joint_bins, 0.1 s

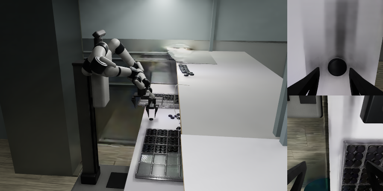R joints -55 73 -74 -141 -7 58 -58, 315 -181 168, 3 0 -100, 100 1 3, 89. L joints -37 23 -70 -104 -9 63 -48, 371 -34 33, 1 -20 -98, -100 0 -1, 43. Camera 482 -1756 826, -9 93 -34, 100 10 0

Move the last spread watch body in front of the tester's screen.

128 128 128 128 128 128 128 252 130 127 128 130 127 127 129 142
